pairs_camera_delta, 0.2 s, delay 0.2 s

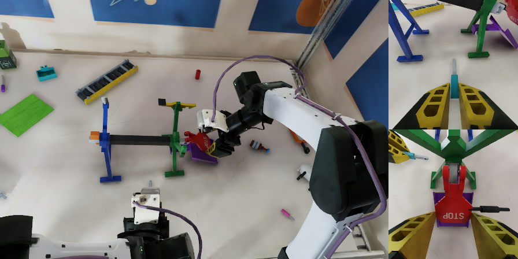R 39 34 729, -68 45 58, -13 -85 51, 59. L -117 193 665, -10 -42 90, 99 -1 10, 12. Camera 699, 12 -53 -84

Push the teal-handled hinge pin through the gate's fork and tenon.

R: position x=+0 y=+0 z=+0 rotation rx=+0.0 ry=-0.1 rz=+0.0 grip=-11 | L: position x=+37 y=-41 z=-40 rotation rx=+4.6 ry=+17.8 rz=-14.0 grip=-12
